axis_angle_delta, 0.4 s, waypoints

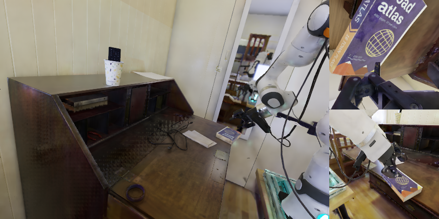R 255 -487 86, 64 -27 -72, 77 32 56, 75. Camera 366 587 421, 31 -90 -32, -91 -38 17

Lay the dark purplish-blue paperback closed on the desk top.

position: -4.8 2.5 -1.1; rotation: 0.35 -0.87 -0.35 30.3; gripper: 7.5
